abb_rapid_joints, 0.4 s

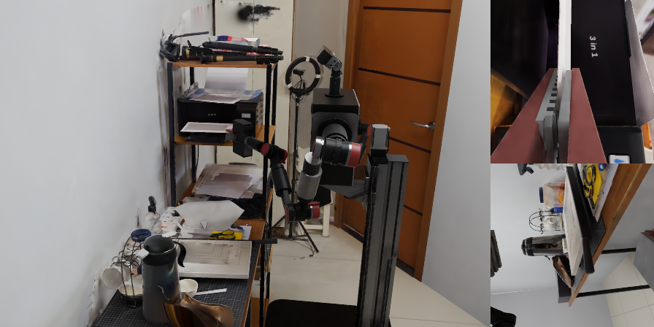R joints 63 -50 -140 -92 39 -41 64, 115 -196 120, 80 57 -17, -14 -10 -98, 70. L joints -98 -116 159 -95 35 37 -118, 429 -178 431, 63 -77 0, -1 -1 100, 1. Camera 84 1768 1005, 13 -93 -34, -99 -14 0
T_ROB_R: MoveAbsJ [62.8,-50.0,-140.2,-91.6,39.3,-41.2,63.8], vmax, fine, tool0;
T_ROB_R: g_MoveTo 70.0;
T_ROB_L: MoveAbsJ [-98.2,-115.9,158.7,-95.1,35.3,37.2,-117.5], vmax, fine, tool0;
T_ROB_L: g_MoveTo 1.5;

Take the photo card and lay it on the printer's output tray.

T_ROB_L: MoveAbsJ [-94.4,-117.0,156.9,-91.8,36.6,32.0,-115.2], vmax, fine, tool0;
T_ROB_L: g_MoveTo 0.0;
